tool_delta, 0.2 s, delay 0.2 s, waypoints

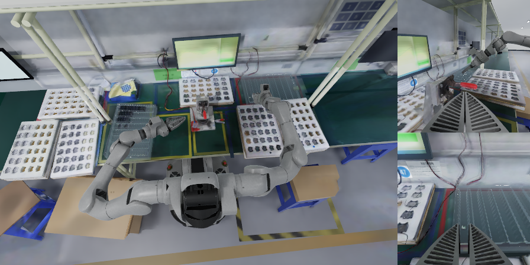R 392 1157 903, -4 67 74, 100 0 6, 16. L -99 1023 621, 86 17 48, 49 1 -87, 0. Camera 1290, -1 89 46, 100 1 0

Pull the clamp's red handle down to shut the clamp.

R500500501501499499500 L504500499499500499500
